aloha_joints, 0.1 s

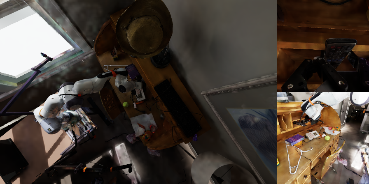R joints -1 54 -17 -75 70 166 -63, 848 -244 180, 71 -10 -70, 14 99 -1, 52. Camera 595 -426 1302, 10 12 -99, 74 -67 0
[-0.019, 0.936, -0.299, -1.315, 1.229, 2.904, -1.097, 0.61]

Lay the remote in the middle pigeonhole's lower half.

[-0.026, 0.952, -0.312, -1.291, 1.205, 2.865, -1.071, 0.20]
